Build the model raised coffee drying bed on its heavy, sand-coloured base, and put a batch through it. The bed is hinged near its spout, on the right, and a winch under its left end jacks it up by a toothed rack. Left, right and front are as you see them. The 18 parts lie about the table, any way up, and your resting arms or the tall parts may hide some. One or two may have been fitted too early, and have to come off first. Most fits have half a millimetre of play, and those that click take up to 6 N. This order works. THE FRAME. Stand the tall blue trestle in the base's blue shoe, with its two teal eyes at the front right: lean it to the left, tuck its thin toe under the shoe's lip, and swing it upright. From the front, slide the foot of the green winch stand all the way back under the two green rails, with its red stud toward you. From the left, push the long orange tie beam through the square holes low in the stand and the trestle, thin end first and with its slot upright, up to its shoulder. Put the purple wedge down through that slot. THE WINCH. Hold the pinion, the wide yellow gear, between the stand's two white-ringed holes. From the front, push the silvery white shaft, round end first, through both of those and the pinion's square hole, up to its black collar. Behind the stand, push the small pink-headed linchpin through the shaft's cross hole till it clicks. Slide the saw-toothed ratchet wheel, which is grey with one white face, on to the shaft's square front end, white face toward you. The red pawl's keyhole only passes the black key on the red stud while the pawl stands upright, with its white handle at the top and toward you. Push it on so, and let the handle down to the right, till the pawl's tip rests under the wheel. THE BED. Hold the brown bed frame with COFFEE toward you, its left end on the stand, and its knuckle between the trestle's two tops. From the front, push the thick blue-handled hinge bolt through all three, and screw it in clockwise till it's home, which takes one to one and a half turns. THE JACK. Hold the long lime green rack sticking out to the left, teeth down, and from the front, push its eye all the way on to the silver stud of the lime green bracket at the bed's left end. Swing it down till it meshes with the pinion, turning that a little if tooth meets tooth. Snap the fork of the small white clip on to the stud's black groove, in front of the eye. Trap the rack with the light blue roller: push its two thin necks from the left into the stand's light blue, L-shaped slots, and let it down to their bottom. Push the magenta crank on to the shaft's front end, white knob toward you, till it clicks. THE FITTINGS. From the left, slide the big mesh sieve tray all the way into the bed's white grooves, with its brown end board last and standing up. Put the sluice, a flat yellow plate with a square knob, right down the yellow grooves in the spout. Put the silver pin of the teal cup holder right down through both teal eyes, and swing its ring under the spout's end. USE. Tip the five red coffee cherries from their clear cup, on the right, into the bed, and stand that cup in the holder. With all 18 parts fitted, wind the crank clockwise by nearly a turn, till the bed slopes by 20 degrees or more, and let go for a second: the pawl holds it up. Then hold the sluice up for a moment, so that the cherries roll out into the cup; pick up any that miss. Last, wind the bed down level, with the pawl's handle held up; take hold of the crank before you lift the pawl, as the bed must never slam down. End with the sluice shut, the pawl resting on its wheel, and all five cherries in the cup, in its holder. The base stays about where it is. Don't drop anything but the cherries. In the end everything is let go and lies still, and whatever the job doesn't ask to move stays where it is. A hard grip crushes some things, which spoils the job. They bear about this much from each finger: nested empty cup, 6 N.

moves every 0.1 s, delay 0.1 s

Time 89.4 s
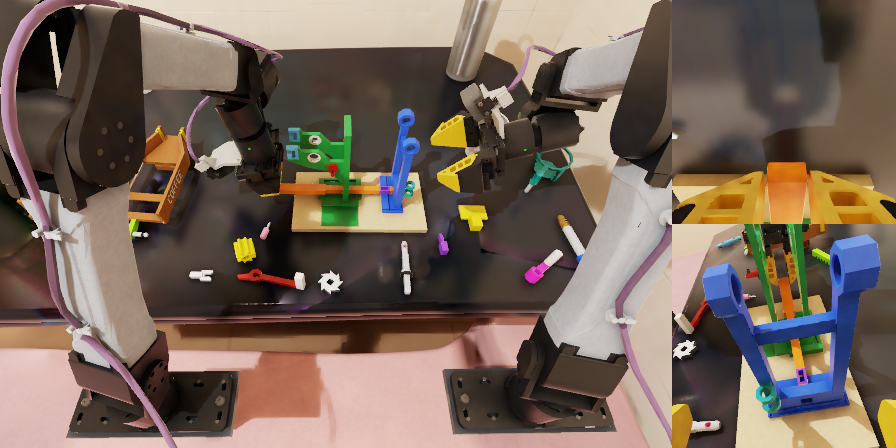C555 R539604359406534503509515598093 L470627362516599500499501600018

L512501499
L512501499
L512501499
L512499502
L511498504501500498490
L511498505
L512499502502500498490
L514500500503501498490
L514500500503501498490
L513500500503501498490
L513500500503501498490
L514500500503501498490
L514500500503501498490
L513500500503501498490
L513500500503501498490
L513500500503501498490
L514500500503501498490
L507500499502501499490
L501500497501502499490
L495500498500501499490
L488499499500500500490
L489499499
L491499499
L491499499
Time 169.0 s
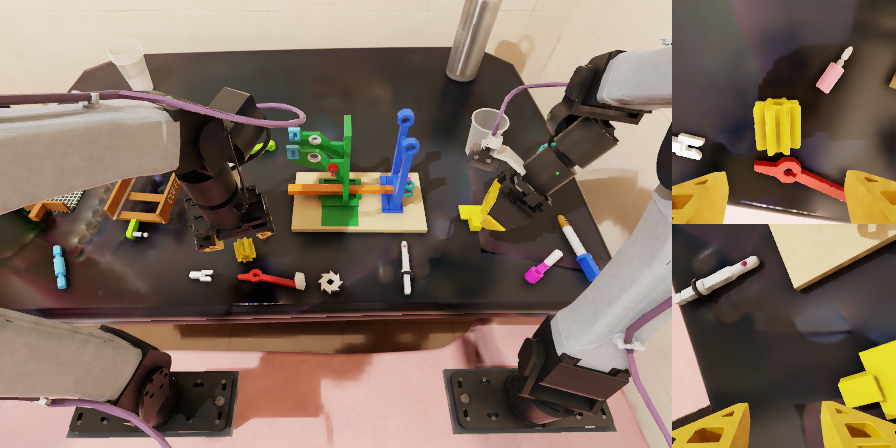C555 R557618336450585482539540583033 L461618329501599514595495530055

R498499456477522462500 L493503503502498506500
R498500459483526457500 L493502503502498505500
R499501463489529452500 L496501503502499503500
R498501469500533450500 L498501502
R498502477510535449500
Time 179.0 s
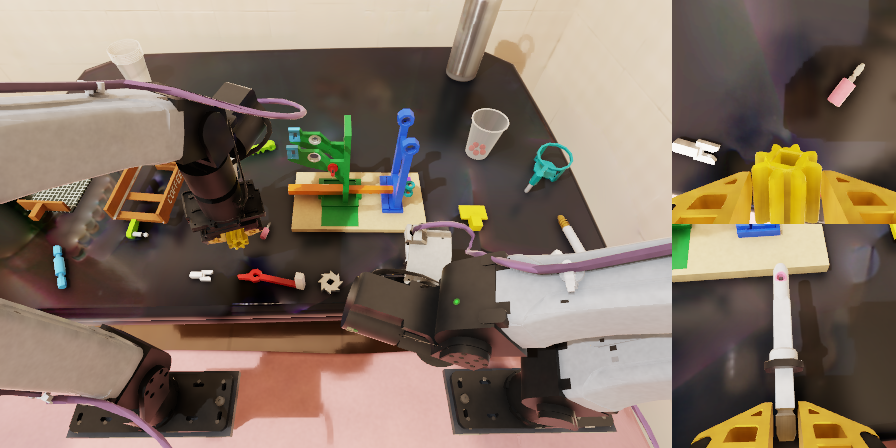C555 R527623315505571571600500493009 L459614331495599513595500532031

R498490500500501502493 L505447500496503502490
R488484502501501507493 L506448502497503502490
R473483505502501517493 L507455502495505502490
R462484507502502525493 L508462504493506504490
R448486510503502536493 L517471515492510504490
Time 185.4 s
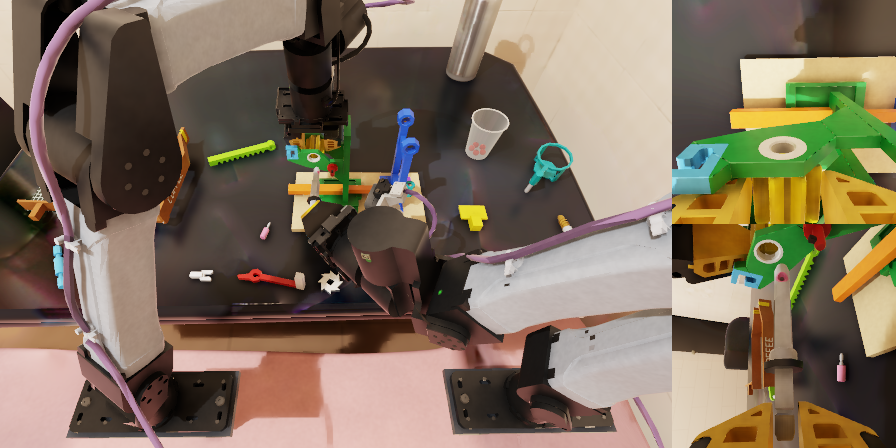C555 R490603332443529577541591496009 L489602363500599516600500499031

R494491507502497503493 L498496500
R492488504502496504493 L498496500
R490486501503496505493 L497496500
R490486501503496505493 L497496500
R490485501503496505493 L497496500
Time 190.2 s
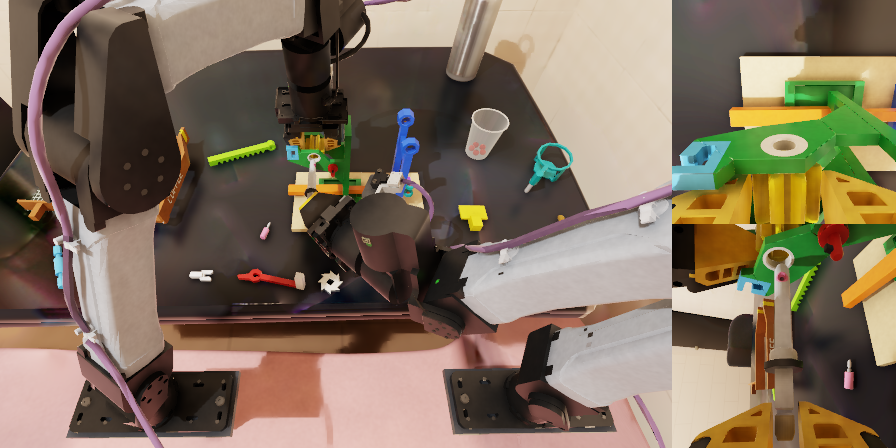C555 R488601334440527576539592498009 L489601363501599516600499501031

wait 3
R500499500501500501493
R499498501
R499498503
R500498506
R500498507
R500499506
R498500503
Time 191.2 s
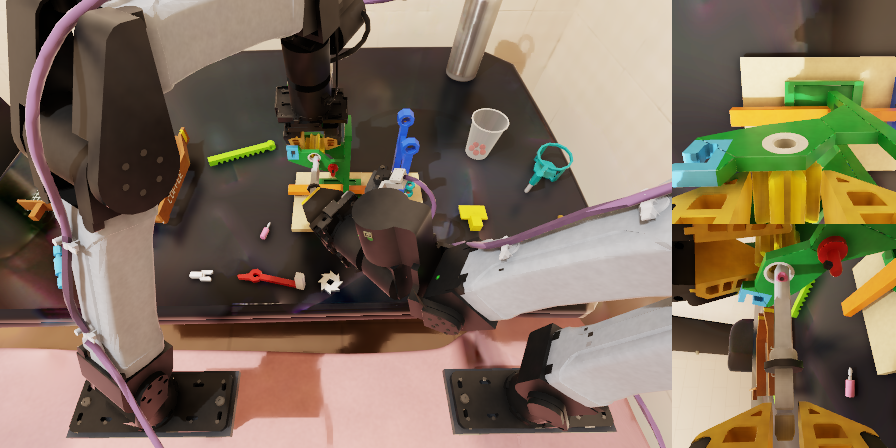C555 R489601336441526577538592498009 L489601363501599516600498501031

R498501502
R498501501
R497501500
R497501500
R498501500
R498501500
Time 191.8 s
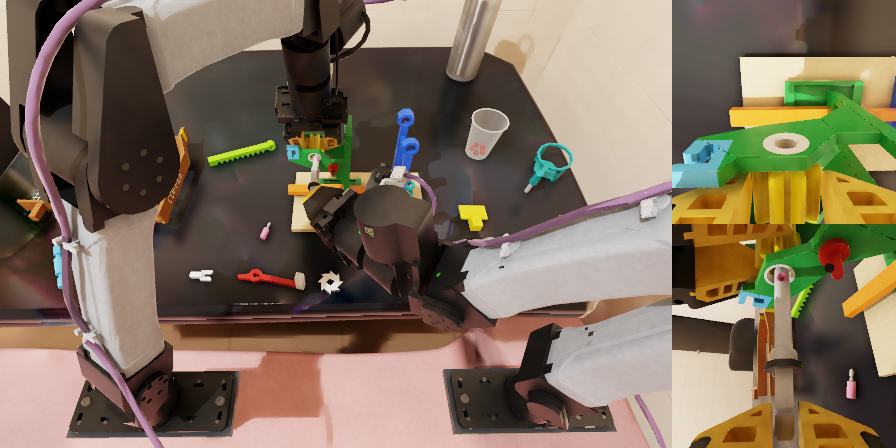C555 R489601336441526576538593498009 L489601363501599516600498501031

R498501500
R498501500
R498501499
R498501499
R499501499
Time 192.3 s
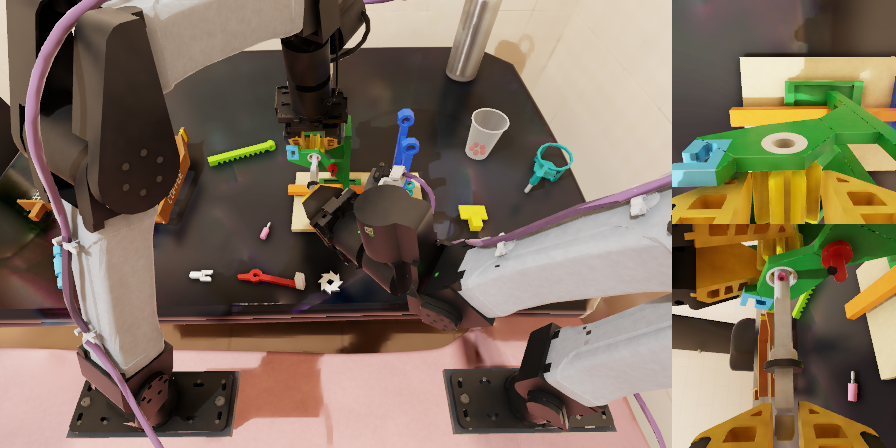C555 R489601336441525576538593499009 L489601363501599516600498501031

R499501499
hold
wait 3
R500501501501500499493
R500501503
R500501505
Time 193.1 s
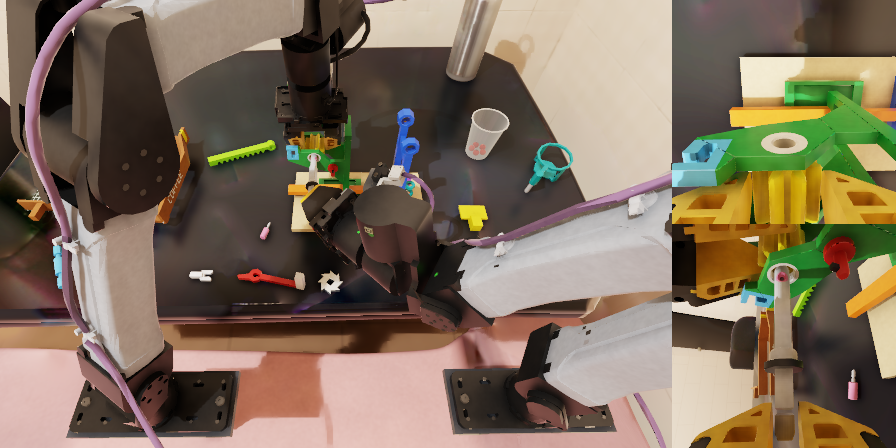C555 R488601336440525576539592499009 L489601363501599516600498501031

R500499506
R499498507
R499498508
R499498509
R500500500500500500493
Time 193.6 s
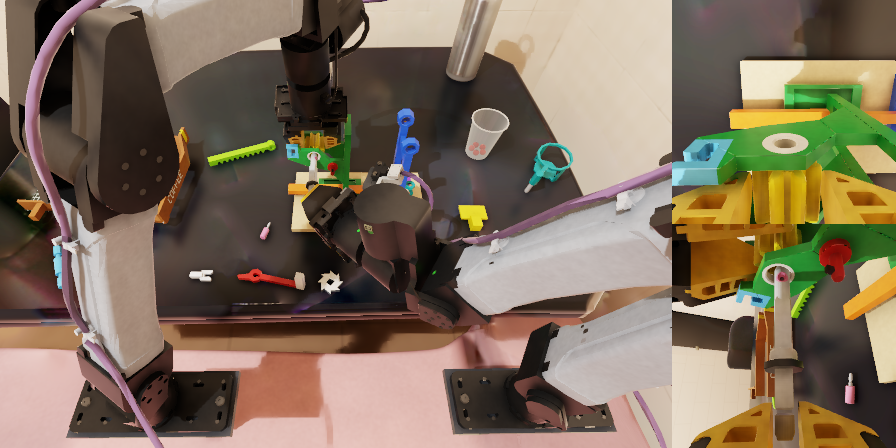C555 R488602337440525576539592500009 L489601364502599517600498501031

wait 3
R503500502500502500493
R506500503500505500492
R509498505500507500493
R512496507500510501493
R510496507500508501493
R508496507500507501493
R504497506499504501493
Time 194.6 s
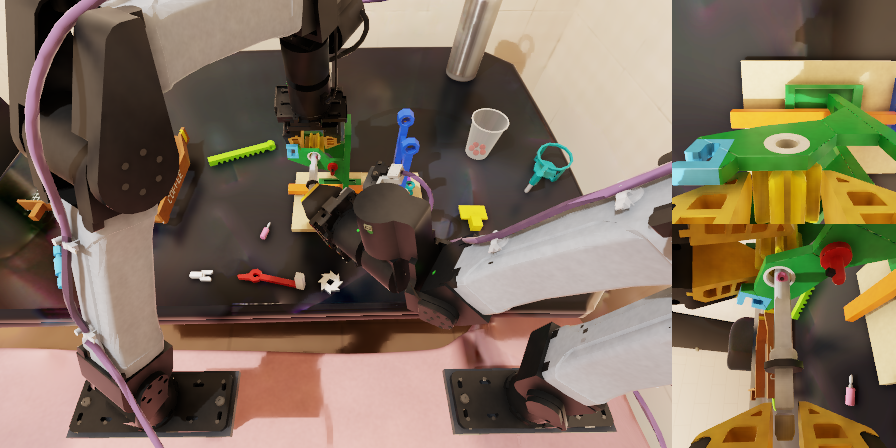C555 R489601338441525576539592500009 L489601364502599517600498501031

R501498506499502501493
R500498507
R499499508498501501493
R499499507
R500499505
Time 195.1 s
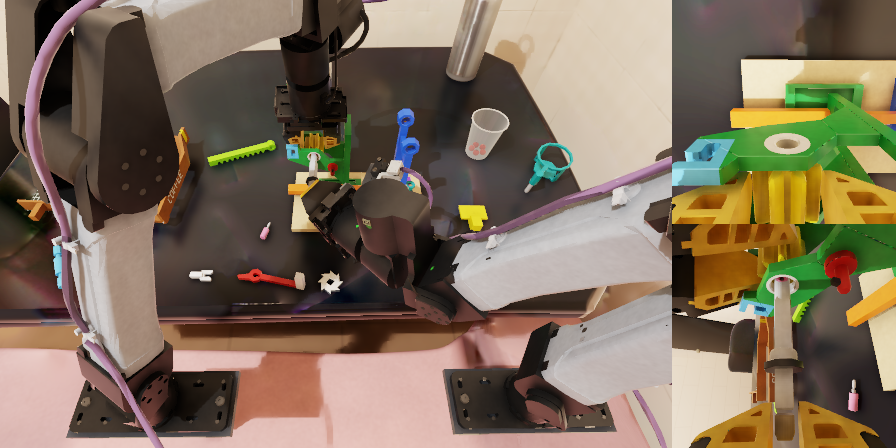C555 R488601339441525577539592500009 L489601364502599516600498501031

R500499502
hold
hold
hold
R500499502
R500499503
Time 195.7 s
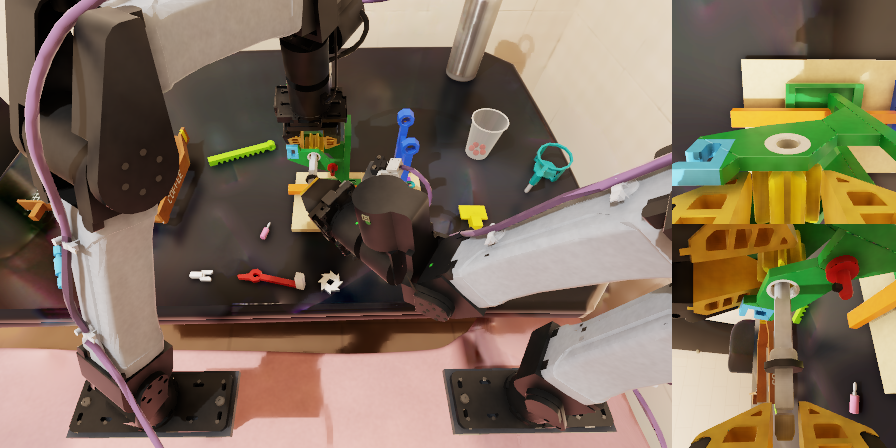C555 R488601340441525577538592499009 L489601364502599516600498501031

R501499505
R500498506
R500498508
R500499510
R500499508
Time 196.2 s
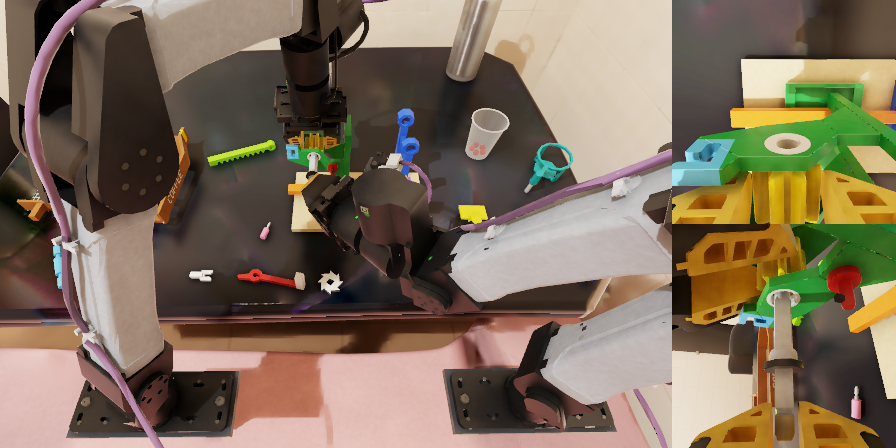C555 R488601342441526576538592498009 L489601364502599516600498501031

R501499507
R501499507
R501499507
R501499508
R501500510
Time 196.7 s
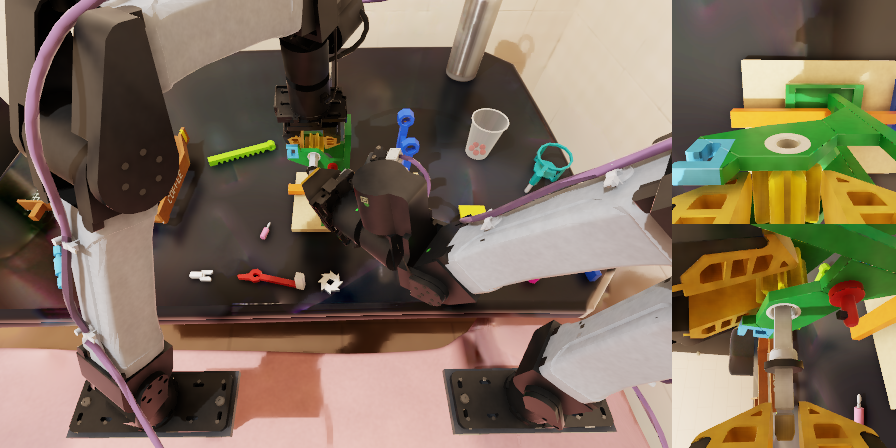C555 R488600344440526576538593497009 L489601364502599517600498501031

R501500510
R502499511502502500492
R500500500500500500493
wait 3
R499498500501500501493
R497496499501500502493
R498496501502500504493
R500495503502501506493
R500495504502501507493
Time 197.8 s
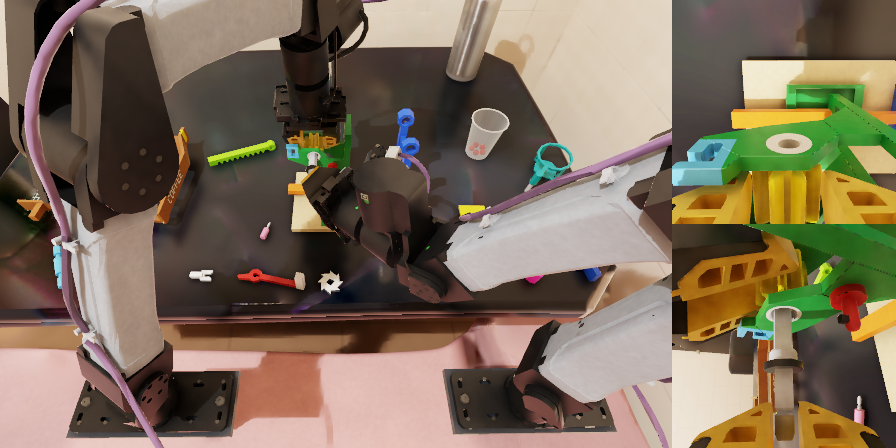C555 R488601345440526576538593498009 L489601364501599517600498501031

R500494505502501509493
R502499505501502507493
R504505505500502505493
R504505503500502502493
R503504501499501500493
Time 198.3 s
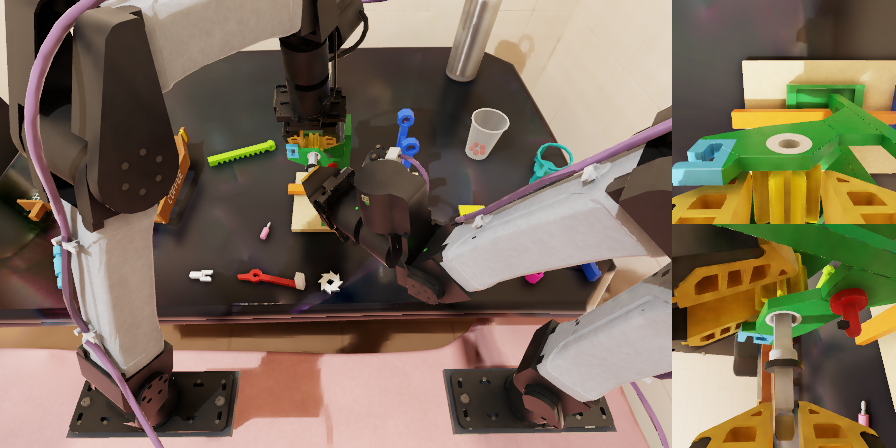C555 R488601346440524576535594499009 L489601364501599517600498501031

R503504500499501498493
R503505499499501496493
R503505499498501495493
R503505499498501493493
R503505499498501491493
R503505499499501491493
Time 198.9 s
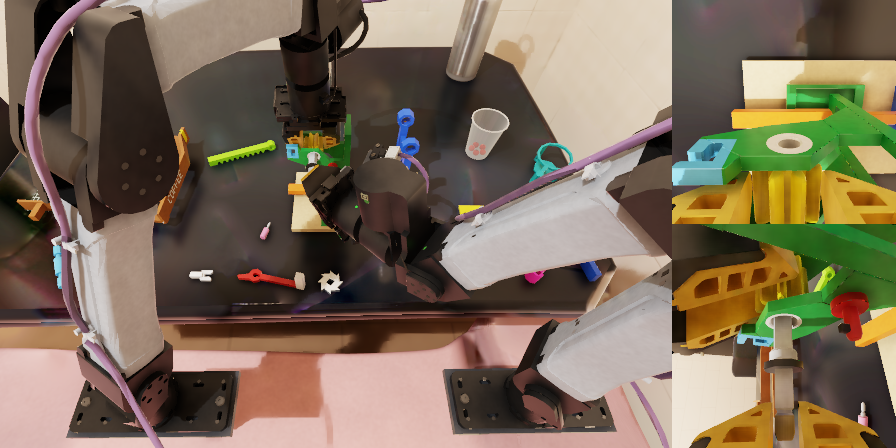C555 R488601346440525576537593498009 L489601364501599517600498501031

R503505499499501490493
R503505499499501491493
R502500500500501494493
R500494501501502498493
R501494502501502501493
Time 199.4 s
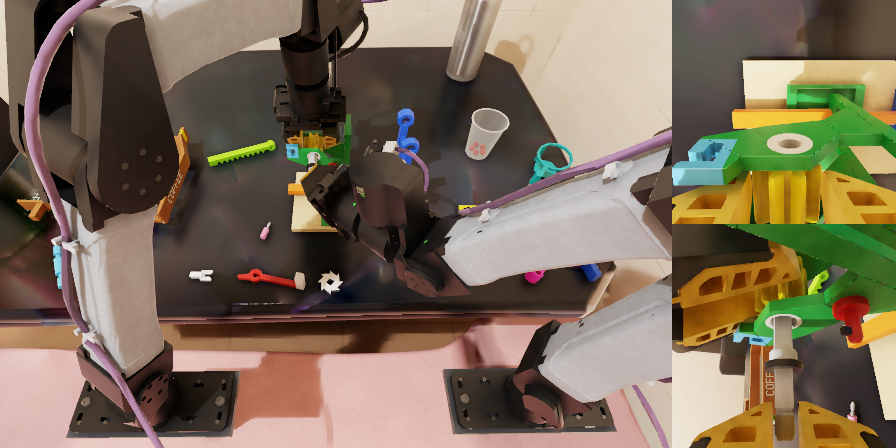C555 R488601346441529576543590499009 L489601364501599517600499501031

R502493503501502504493
R502494503501503504493
R501495502501502505493
R502497501500502505493
R503499501500502505493
R503499501500502505493
R502499501500502505493
R502499501500502505493
R503499501500502505493
R503499501500502505493
R503499501500502505493
R503499501500502505493
R503499501501502505493
R502502500500501503493 L500500500500500499514
R501504499499500502493 L500500500500500499514
R500503499 L499498497499500500513
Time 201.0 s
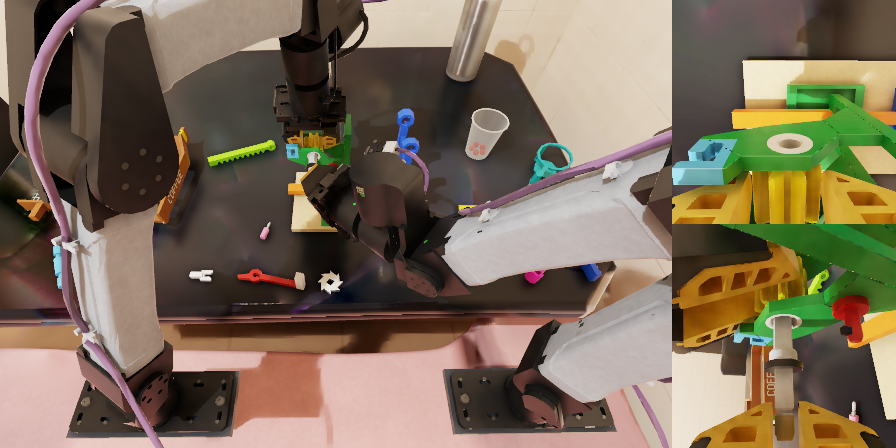C555 R488601346441528576541591498009 L489601364501599517600498502042

R498501498 L497497495498501501500
R498501498 L496491492497502502500
R498501498 L495486490497502502500
R498501498 L496476492498502502500
R498502498 L496470494
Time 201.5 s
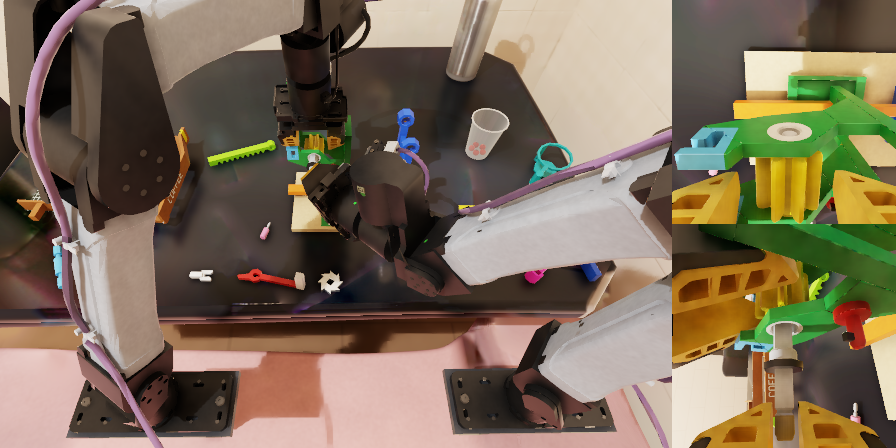C555 R488601346441528576541591497009 L489598362500599514600500502043

R498502498 L498470499501501500500
R499502499 L499477502502501499500
L497490501
L496496500
L496498501
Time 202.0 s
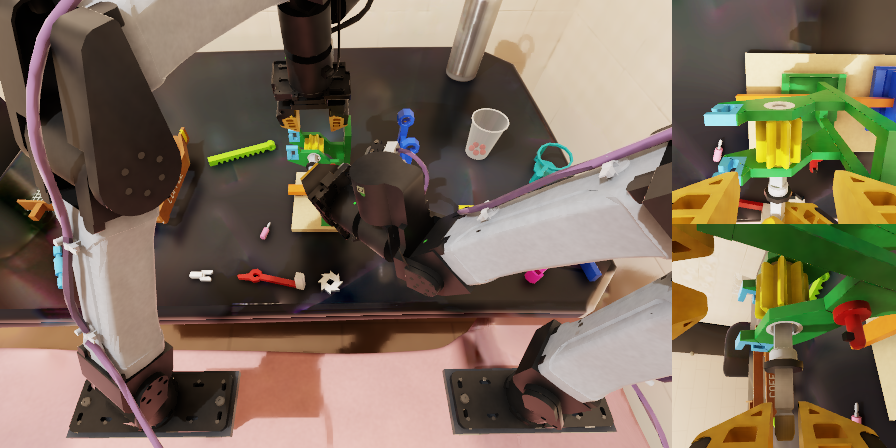C555 R488601346441528576540592497009 L490590362502599517600498502043

L497498501
L497498502
L497498502
L497498502
L497500502
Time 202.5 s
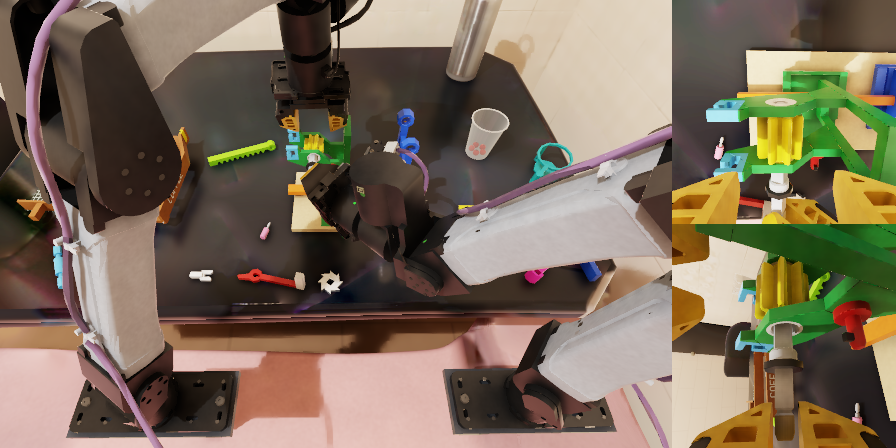C555 R488601346441528576540592497009 L490590361501599517600498502043

L498500502
L499501501
hold
L499502501
L499502501
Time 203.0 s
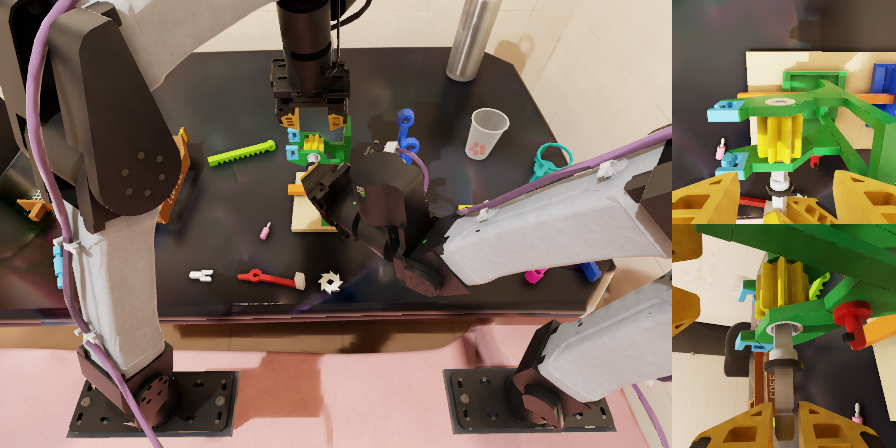C555 R488601346441528576540592497009 L490589361502599517600498501043

L499502501
L499502501
L499502501
L499502501
L500502501
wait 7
R501500501501499500493
R501499503502499500493
R503499506
R503499507503499499493
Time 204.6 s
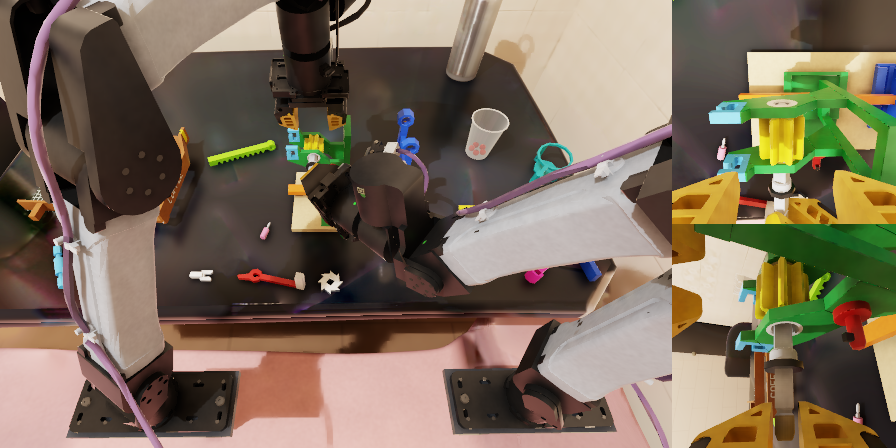C555 R488601346441527576539592498009 L489590362501599517600499501043

R503499506502499498493
R503499507502499498493
R503498509
R503498509
R502498511
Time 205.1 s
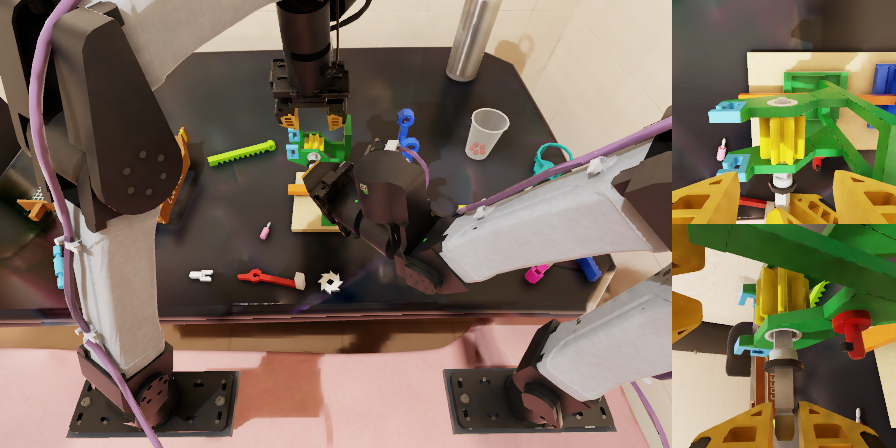C555 R488601348440527575539592499009 L489590362501599517600498501043

R502498512
R501498512
R502498513501502498493
R502497514501502498493
R502497513501502498493
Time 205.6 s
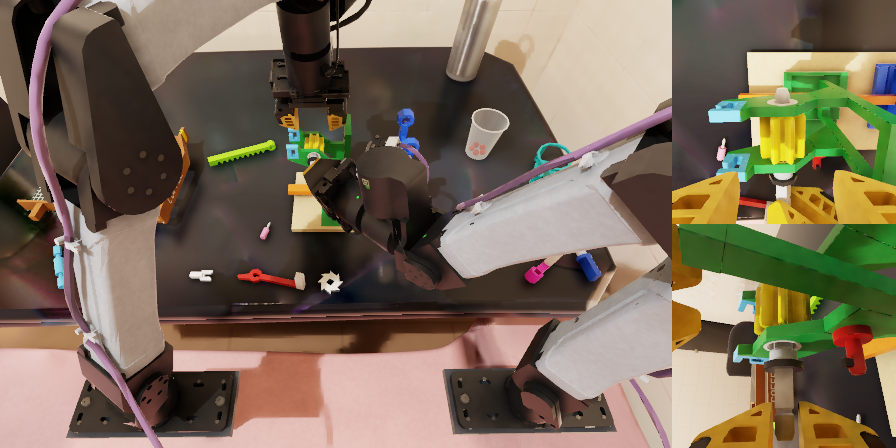C555 R489601350440526575539592499009 L489590362501599517600498501043

R502497511501502498493
R502497509
R502497508
R502497508
R502497509
R502497508
R502498506
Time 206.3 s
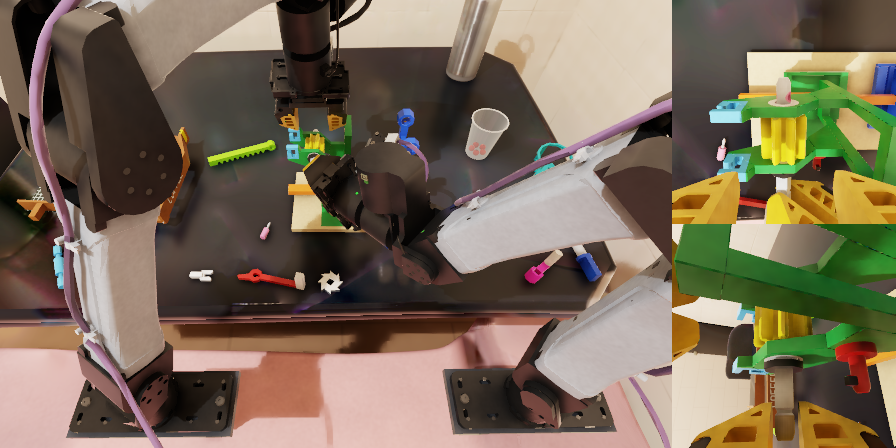C555 R489601352441527576540592499009 L489590362501599517600498501043

R502498503
R502498502
R502498502
R502498502
R502498502
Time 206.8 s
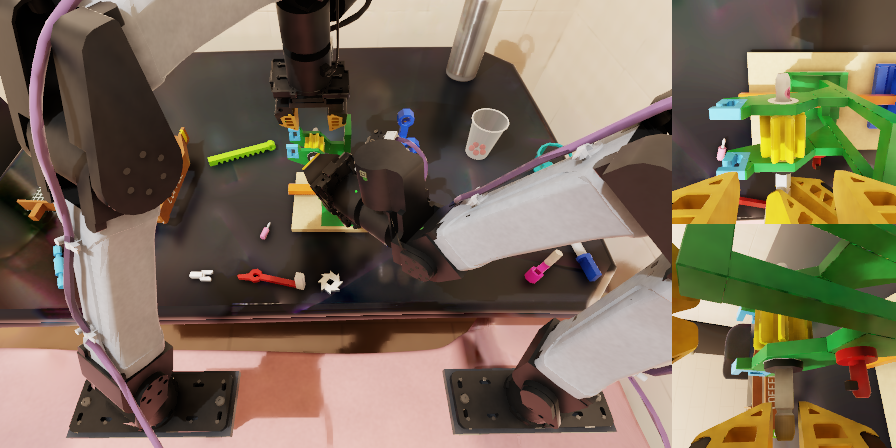C555 R489601352441527576541591500009 L489589362501599517600498501043

R502498502
R502498502
R502498502
R502498502 L497498495498500501500
R502498502 L495496491496500502500
R502498502 L498489493497502499500
R502498502 L501483496498503496500
R504505501499501496492 L499481499498507488500
R506511500497502491493 L495481500497511481500
R507513501496502485493 L481478500500515469500
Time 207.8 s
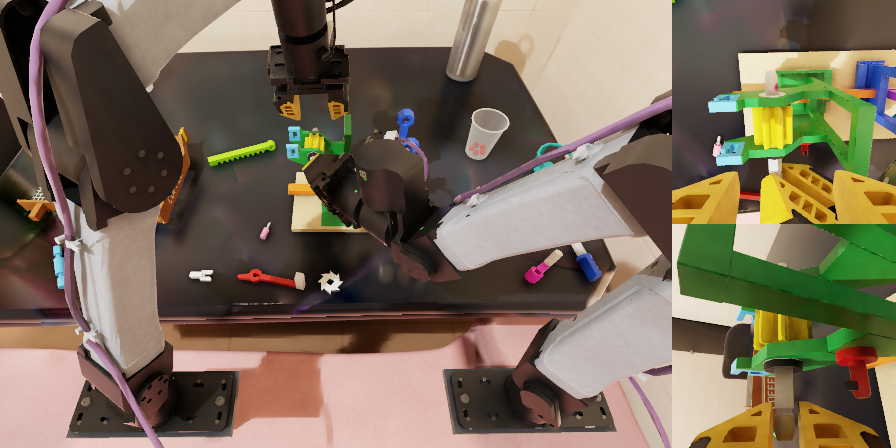C555 R489601352441528576542591500009 L489584362511598514599490497043

R509514501496502480493 L472469499507519458500
R510514501496503476493 L454460489520519450500
R511514501497503474492 L446451484534518445500
R512513501497504472493 L447454471547516450500
R513512501498504471493 L453458466556514455500
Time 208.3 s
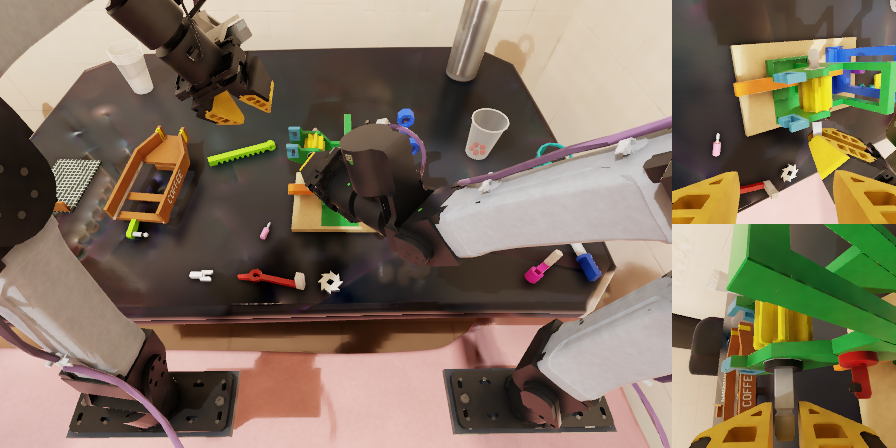C555 R489601352447541574560580499009 L462579356559577523580442488043

R514512501498504469493 L465469460559510466500
R514511501498504469492 L472475458559506474500
R515510501498504468493 L482482462552503483500
R516509501499504468493 L488485466545501489500
R516509501500504467493 L496489476534501494500
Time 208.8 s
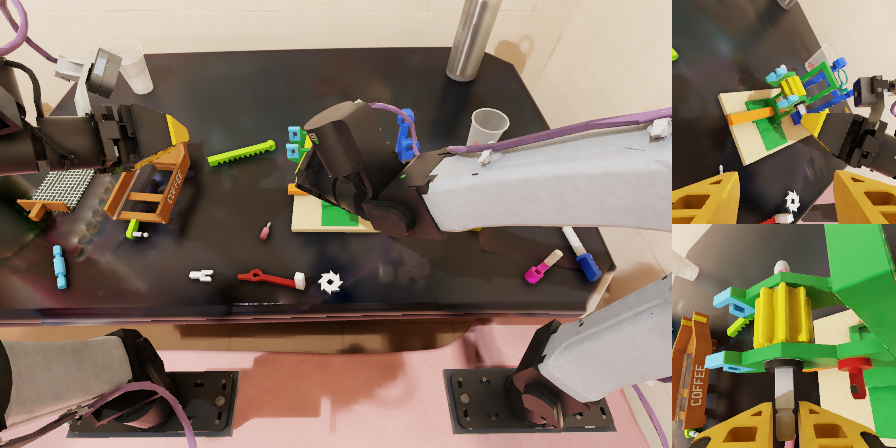C555 R489601352462557573583556499009 L446578340575534557562435457043

R516507501501504467493 L500493481524500496500
R516506501501504466493 L503492488517501498500
R517505501501504466493 L504492492513502499500
R517504501501504465493 L505492495510503499500
R517504501501503465493 L505494495508502499500
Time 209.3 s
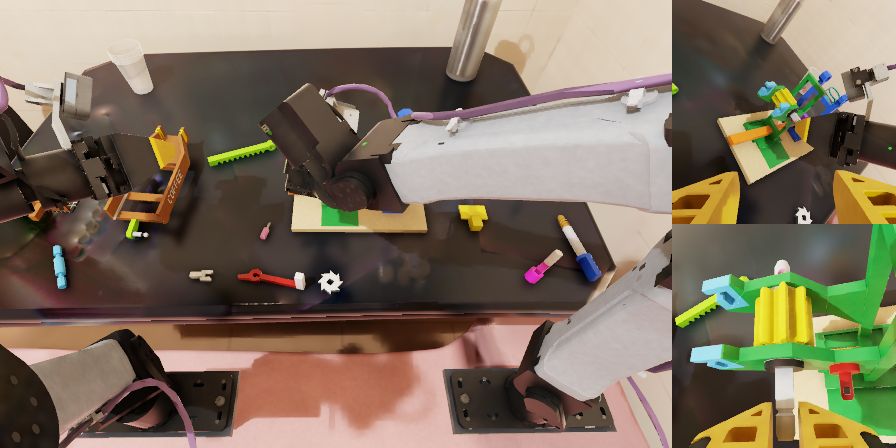C555 R489602352484567573597525499009 L445578336575523563562441448043

R515502501502503467493 L505495495507502499500
R512501502502503469493 L505496495506502499500
R507500503503502476493 L504496495505501499500
R502499504503502482493 L502497497504501499500
R502499504503501489493 L501498498
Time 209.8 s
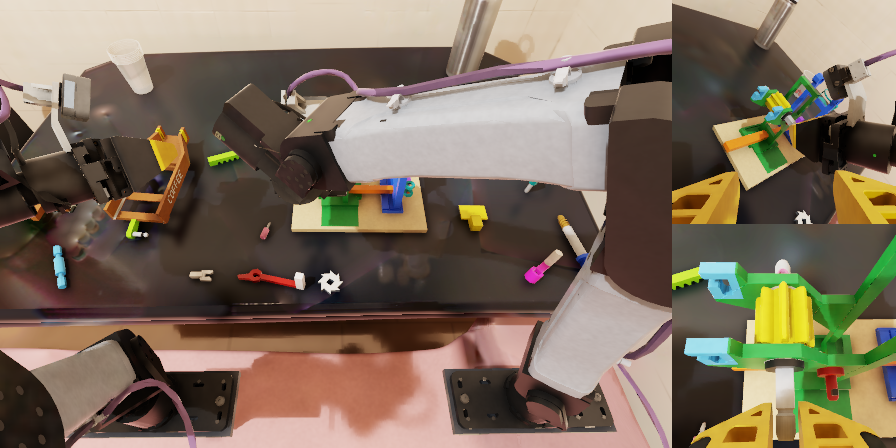C555 R489602352504569572600495500009 L446577335576519563560443444043

R502499504504501493493
R501499504504501496493
R501499504504501497493
R501499504504501497492
R502499504504501497493
R501499504504501497493
R501499504504501497493
R501499504504501497525
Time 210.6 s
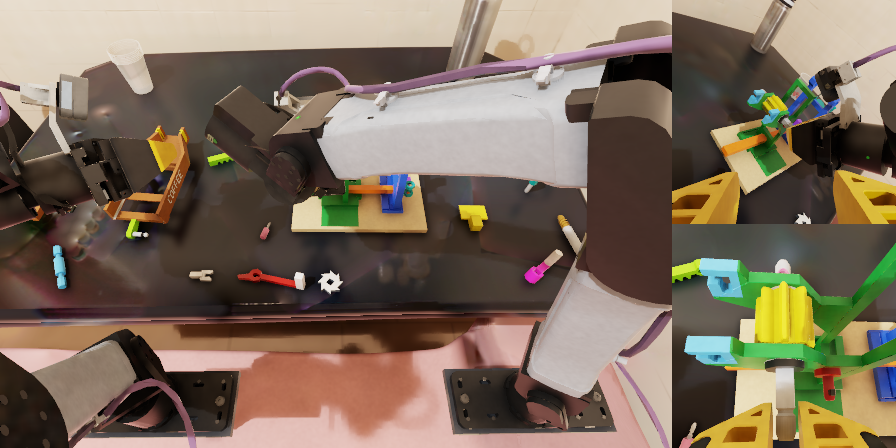C555 R489602352506569572600492500009 L446576335576517563560444443043

R501499504504501497525
R501499504504502497519
R498502501
R497503498
R497502497
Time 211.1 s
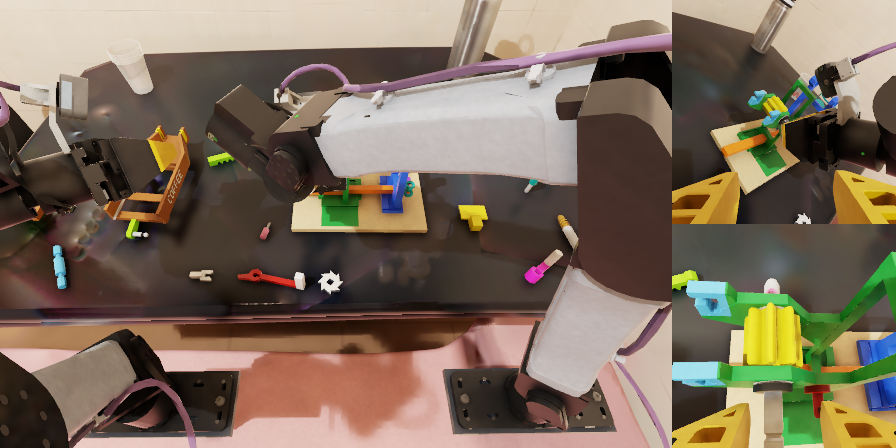C555 R491601354510566575599488497032 L446576335576517563560444443043

R498502494498499502500
R500503490496500502500
R501500486495500502500
R503496482494500502500
R502490477494500502500
R501483473495499502500
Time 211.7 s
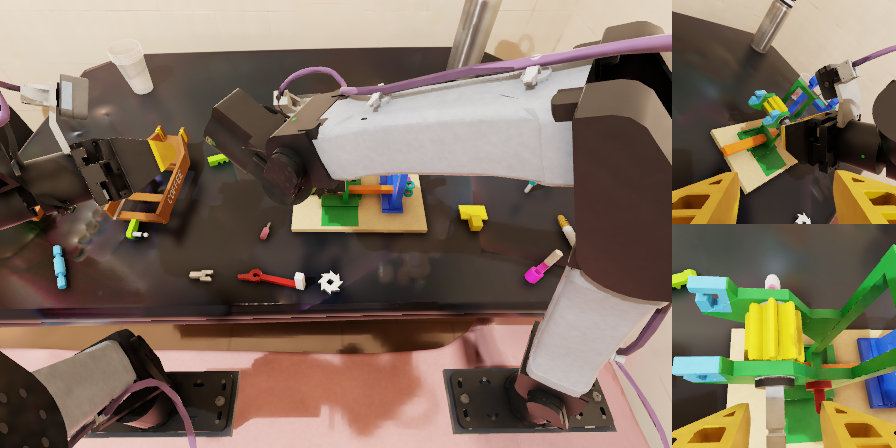C555 R491601352511566574599488497032 L446576335576517563560444443043

R498478475496499504500
R497477478498498505500
R501481484498499504500
R504487488497500503500
R505490490497500502500
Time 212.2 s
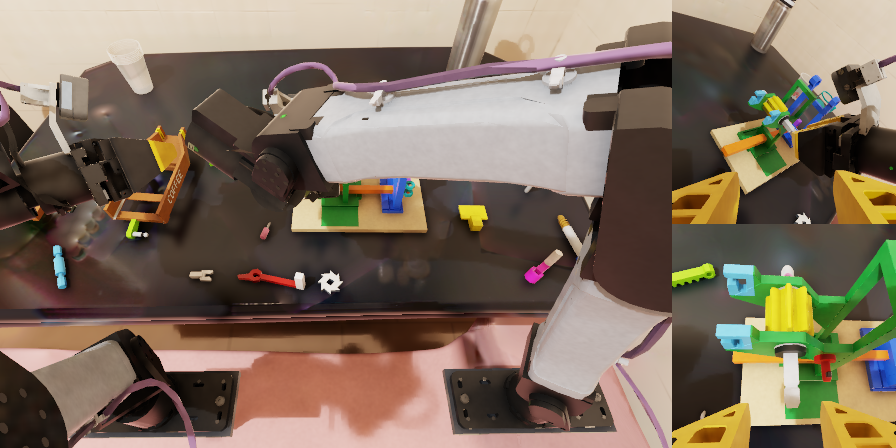C555 R488597347508567574599490499032 L446576335576517563560444443043

R505491491497500502500
R505492491497500502500
R505492491497500503500
R503492492498500503500
R501495494498500502500
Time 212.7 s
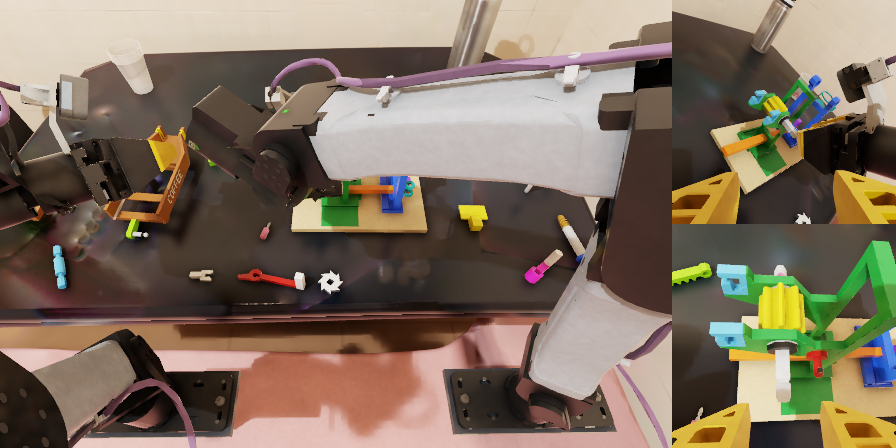C555 R489595346508567574600491498032 L446576335576517563560444443043

R500500496
R499503498
R500504499
R499503500
R499502501
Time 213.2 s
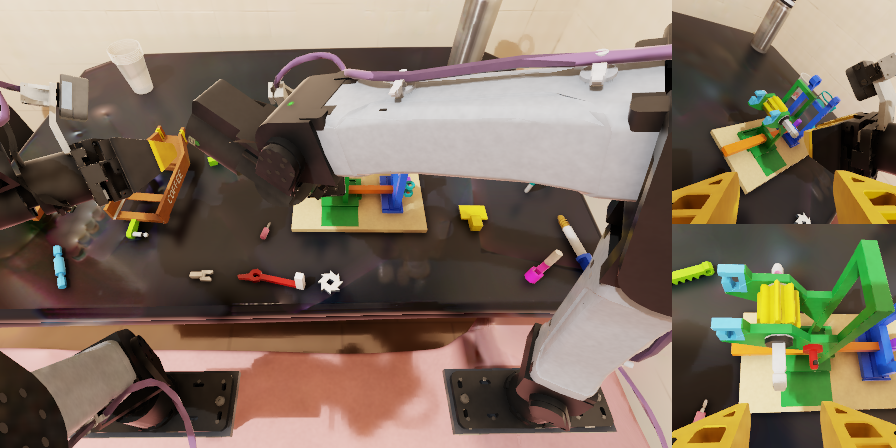C555 R489594345507569572600492498032 L446576335576517563560444443043

R499502501
R499502501
R499502501
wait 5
R500502500
R500502500
R500502500
hold
hold
hold
hold
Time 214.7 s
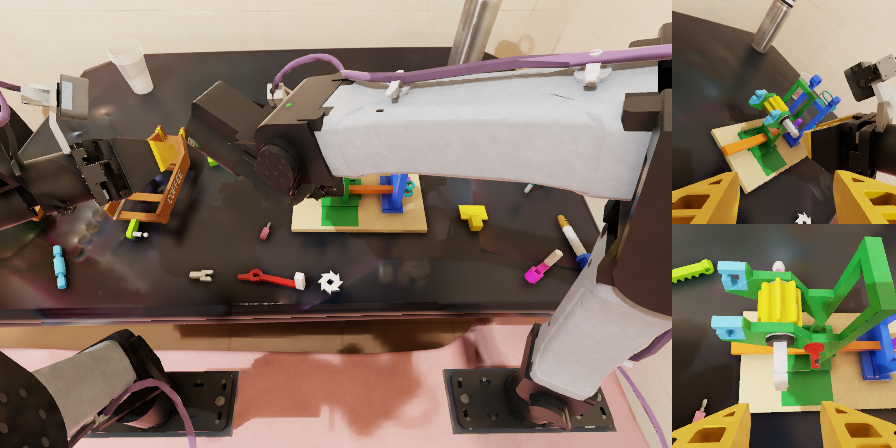C555 R489595345507569572600491499032 L446577335576518563560444443043

hold
L501501497
L503502494499501501500
L502502491
L500501489499502501500
L495501491495501503500
L492502491491501505500
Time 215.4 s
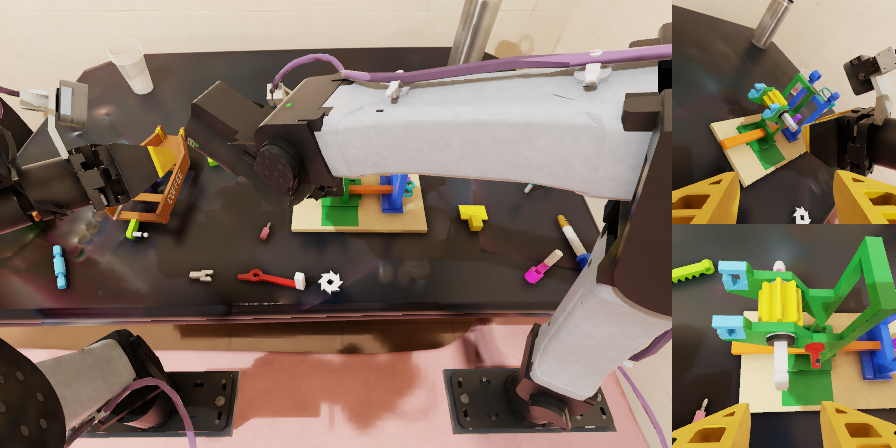C555 R489595345507569572600491499032 L444577333576520562560443445043

R505499497499500499500 L490504491484501510500
R508498494499501497500 L488506490478501513500
R507490488498499495500 L484508490473500517500
R504481483497496493500 L481510489470498520500
R498474484495489488500 L473510489467492523500
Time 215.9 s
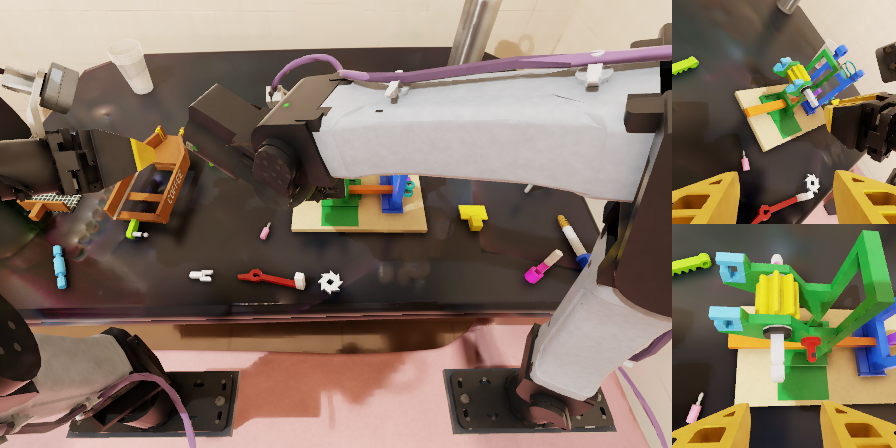C555 R489593343508570571599488501032 L437577333569547556572445457043

R494474486492482483500 L467510489465487525500
R491481490488471475500 L455503491465477529500
R488491492484463467500 L446498493466470533500
R483499495482454462500 L442484496474464533500
R479501498481449461500 L442473499482462533500
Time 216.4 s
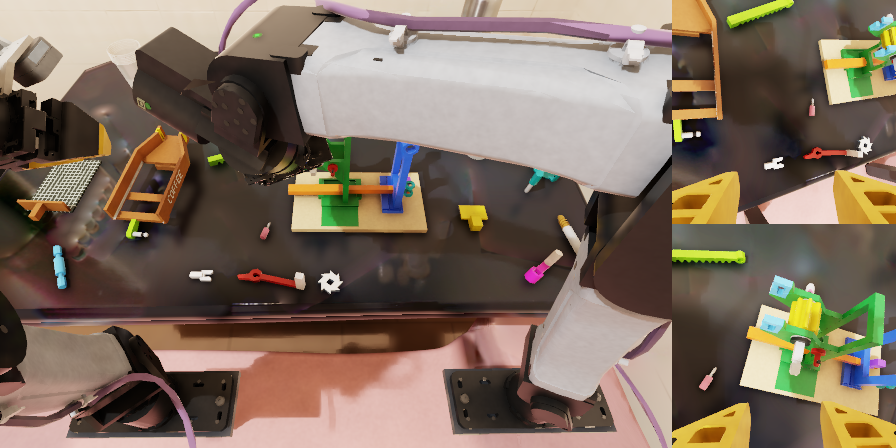C555 R481581341502574567589468532032 L421573332530584546595470493043

R478503500481444462500 L451469499490465527500
R479504503482441463500 L459469500496470523500
R483508505484438465500 L471478499498478515500
R483510505485436467500 L481483501500484511500
R484513503486434470500 L488491502500490506500
